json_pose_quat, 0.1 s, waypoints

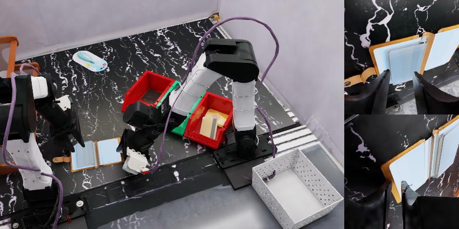R 141 65 18, 6 65 -76, 25 73 64, 14. L 202 192 42, -5 -34 -94, -10 -93 34, 31. Camera -579 169 964, 63 -24 -74, -36 -93 0
{"right": {"position": [0.141, 0.065, 0.018], "rotation": [0.014, -0.130, -0.929, -0.346], "gripper": 0.014}, "left": {"position": [0.202, 0.192, 0.042], "rotation": [0.174, 0.983, -0.055, -0.015], "gripper": 0.031}}

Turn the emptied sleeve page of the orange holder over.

{"right": {"position": [0.142, 0.064, 0.018], "rotation": [0.015, -0.131, -0.929, -0.346], "gripper": 0.015}, "left": {"position": [0.201, 0.190, 0.024], "rotation": [0.171, 0.984, -0.055, -0.022]}}
